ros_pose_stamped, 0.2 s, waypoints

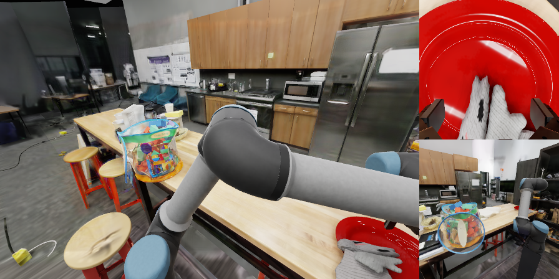R 389 -604 90, 0 0 -100, -87 -50 0, 85. Camera -133 -303 588, 77 47 -43, 50 -87 -6
pose: {position: {x: 0.3894, y: -0.6043, z: 0.0901}, orientation: {x: -0.867, y: 0.499, z: 0.001, w: 0.001}}
gripper: {position: 0.0849}

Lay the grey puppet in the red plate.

pose: {position: {x: 0.3848, y: -0.5969, z: 0.0599}, orientation: {x: -0.854, y: 0.521, z: 0.001, w: 0.001}}
